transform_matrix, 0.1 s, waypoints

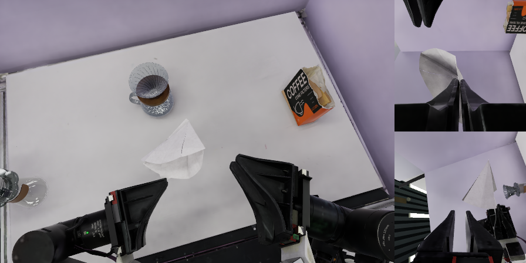R 189 -81 407, 52 84 16, -16 28 -95, 16. L 201 44 333, 3 -100 6, 4 -6 -100, 1. Camera 138 -3 781, 31 -8 -95, -25 -97 0
right matrix: 0.836 -0.162 0.525 0.189 -0.471 0.280 0.836 -0.081 -0.282 -0.946 0.158 0.407; gripper: 0.016
left matrix: -0.999 0.041 0.026 0.201 -0.028 -0.058 -0.998 0.044 -0.040 -0.997 0.059 0.333; gripper: 0.001

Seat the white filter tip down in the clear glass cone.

right matrix: 0.586 -0.387 0.712 0.216 -0.327 0.690 0.645 -0.083 -0.741 -0.611 0.278 0.397
left matrix: -0.958 0.139 0.252 0.240 -0.268 -0.108 -0.957 0.027 -0.105 -0.984 0.141 0.332; gripper: 0.000
